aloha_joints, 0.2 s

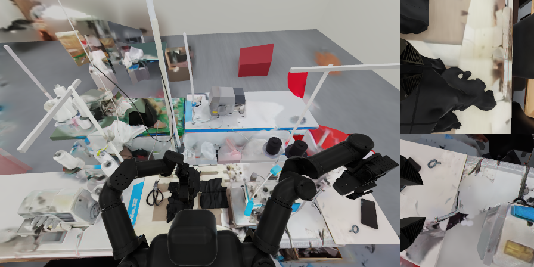R joints 45 -156 85 -46 42 -89 -90, 229 -669 366, 6 -16 -99, 95 30 1, 42. L joints 53 159 46 -102 29 -35 -63, 305 56 107, -32 0 -95, 1 100 0, 12. Camera -52 -39 1123, 66 0 -75, -4 -100 -3
[0.923, 2.767, 0.809, -1.781, 0.502, -0.615, -1.104, 0.12, 0.779, -2.714, 1.488, -0.804, 0.737, -1.560, -1.570, 0.45]

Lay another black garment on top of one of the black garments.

[0.931, 2.768, 0.813, -1.766, 0.496, -0.623, -1.101, 0.00, 0.779, -2.714, 1.488, -0.804, 0.737, -1.560, -1.570, 0.45]
